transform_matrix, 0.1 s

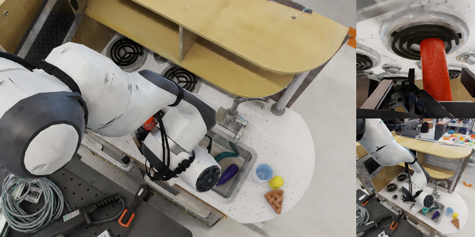R 536 2 65, 24 70 -67, -94 33 0, 66. Camera 287 -270 1078, 29 19 -94, 56 -83 0
matrix: -0.223 -0.945 0.241 0.536 -0.634 0.328 0.700 0.002 -0.740 0.004 -0.672 0.065; gripper: 0.066

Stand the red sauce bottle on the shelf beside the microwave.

matrix: -0.231 -0.940 0.251 0.539 -0.642 0.341 0.687 -0.002 -0.732 -0.002 -0.682 0.055; gripper: 0.026
